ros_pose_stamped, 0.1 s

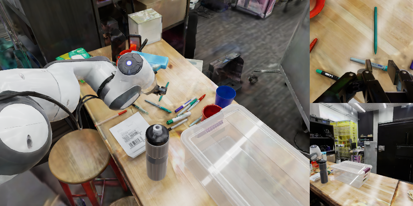R 533 564 105, 44 35 -83, 61 -79 -1, 32. Camera 159 -11 772, 38 57 -73, 83 -55 0
pose: {position: {x: 0.5333, y: 0.5636, z: 0.1053}, orientation: {x: -0.905, y: -0.306, z: -0.279, w: 0.098}}
gripper: {position: 0.0317}

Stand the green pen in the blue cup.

pose: {position: {x: 0.5429, y: 0.5669, z: 0.1034}, orientation: {x: -0.906, y: -0.299, z: -0.283, w: 0.094}}
gripper: {position: 0.0322}
